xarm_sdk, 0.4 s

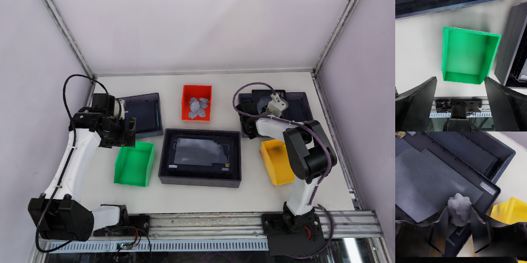R 387 -294 69, 51 -74 -45, -80 -59 7, 34. L 250 296 180, 40 0 -92, 0 -100 0, 79. Camera -174 -1 953, 52 3 -85, -1 -100 -3
right.set_servo_cartesian([387.1, -293.5, 69.2, 170.5, -63.1, -44.9])
right.set_gripper_position(333)
left.set_servo_cartesian([250.2, 295.7, 179.6, -179.8, -23.4, -0.3])
left.set_gripper_position(781)

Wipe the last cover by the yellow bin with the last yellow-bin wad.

right.set_servo_cartesian([450.2, -298.1, 75.2, 178.2, -63.6, -52.6])
right.set_gripper_position(114)
left.set_servo_cartesian([250.3, 295.7, 179.7, -179.8, -23.5, -0.3])
left.set_gripper_position(791)
